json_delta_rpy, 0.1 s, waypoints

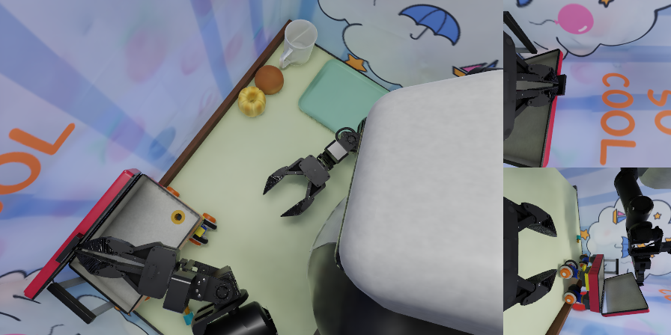R 189 2 99, 28 95 -17, 96 -28 0, 69. L 419 284 350, 93 34 11, 35 -94 0, 4. Camera 200 85 871, 12 -17 -98, -82 -58 0

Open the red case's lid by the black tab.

{"right": {"position": {"x": 0.2, "y": -0.5, "z": -0.1}}, "left": {"position": {"x": 30.5, "y": 1.6, "z": 14.0}, "rotation": {"roll": -0.1, "pitch": -1.0, "yaw": 0.7}}}
